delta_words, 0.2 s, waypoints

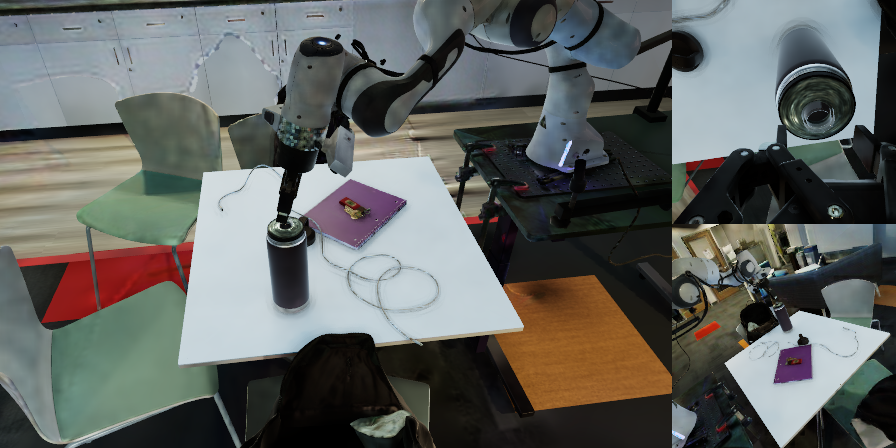R -104 596 813, -23 97 3, -7 1 -100, 58. Camera 860, 0 61 79, 100 0 0

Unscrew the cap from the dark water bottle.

R down 24 near 2 tipleft 1 open 1
